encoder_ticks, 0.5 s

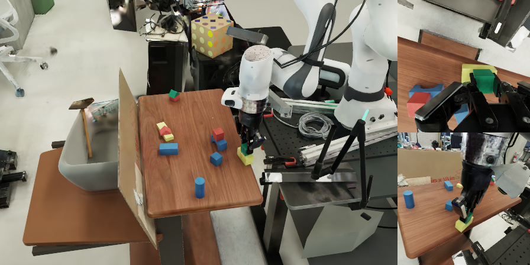R joints 5 12 12 -147 -11 160 6, 422 143 51, 0 -1 -100, -35 94 -1, 29. Camera 679 1067 913, -8 -76 -64, -99 11 0
2110,2187,2180,371,1927,3867,2118,29

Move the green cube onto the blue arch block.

2013,2101,2146,409,2028,3742,1773,0
